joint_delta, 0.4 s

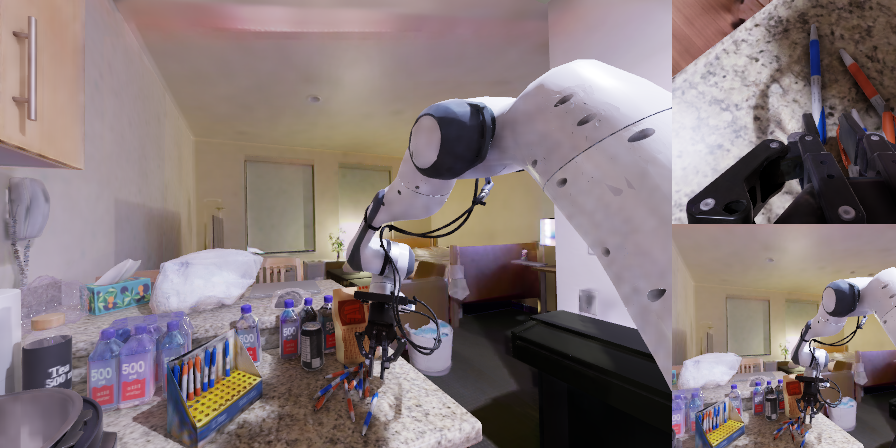R joints -18 31 -13 -105 28 102 23, 481 -174 59, -23 55 -80, 92 38 0, 24. Camera 113 326 417, 70 -71 1, -71 -70 -2

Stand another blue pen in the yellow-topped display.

R485535509527510479491499
